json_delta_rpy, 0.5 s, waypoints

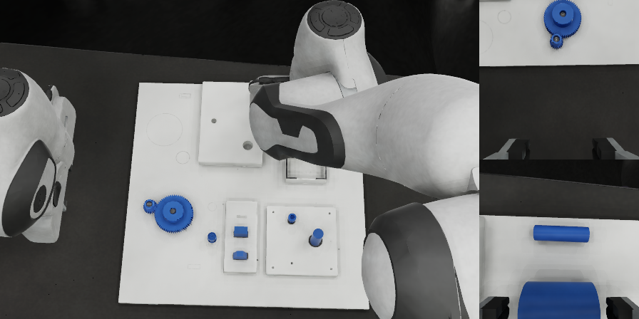R 634 -107 40, 1 1 -100, 6 -100 -1, 76. L 466 261 118, 0 0 -100, -100 -2 0, 48. Camera 147 -15 1021, 38 2 -92, 5 -100 0

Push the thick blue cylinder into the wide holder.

{"right": {"position": {"x": 0.1, "y": -0.3, "z": -1.5}, "rotation": {"roll": -0.1, "pitch": 0.0, "yaw": 0.0}, "grip": 0.61}, "left": {"position": {"x": 0.2, "y": 0.1, "z": -0.2}, "grip": 0.64}}
